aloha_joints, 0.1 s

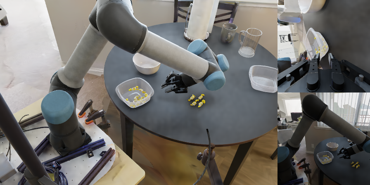R joints -219 -56 87 -73 -77 -77, 478 -140 99, -42 64 -65, 34 -55 -76, 26. Camera -208 -646 916, 49 50 -71, 71 -70 0
[-3.819, -0.971, 1.525, -1.281, -1.337, -1.346, 0.30]

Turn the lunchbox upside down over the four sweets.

[-3.819, -0.963, 1.524, -1.239, -1.339, -1.387, 0.30]
